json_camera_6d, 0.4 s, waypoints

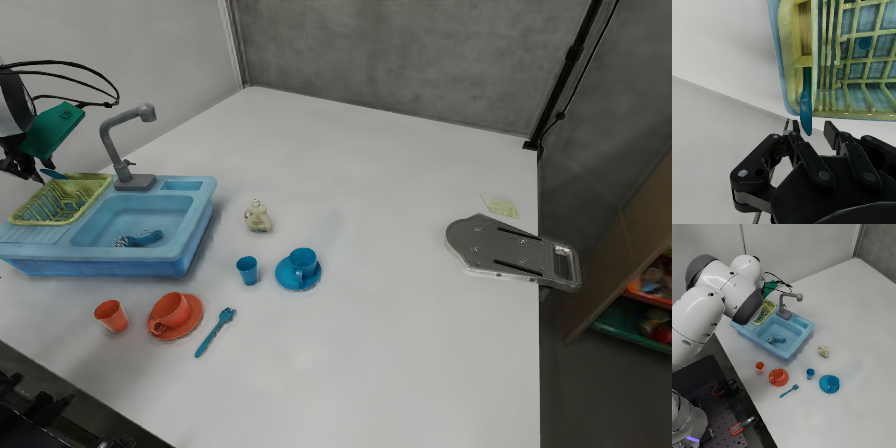R -673 -121 769, -29 50 82, -17 82 -55, 39. Camera 564, 1 -74 -67
{"arm": {"position": [-0.673, -0.121, 0.769], "rotation": [0.941, 0.298, 0.158, -0.165, 0.816, -0.555], "gripper": 0.039}}

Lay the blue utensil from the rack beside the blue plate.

{"arm": {"position": [-0.673, -0.120, 0.779], "rotation": [0.942, 0.298, 0.153, -0.171, 0.820, -0.547], "gripper": 0.039}}
